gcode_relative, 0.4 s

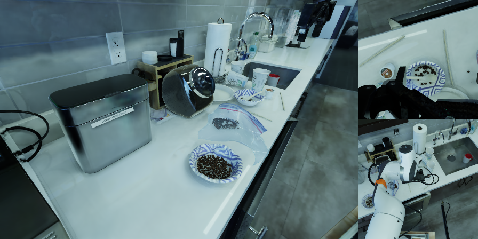R 455 -103 318, 4 -8 -100, -12 99 -9, 88. Camera 81 566 402, 75 -38 -54, -44 -90 1

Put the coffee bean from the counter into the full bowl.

G91 G1 X9.6 Y11.9 Z-16.8 A0.4 B0.3 C7.3 S43.8
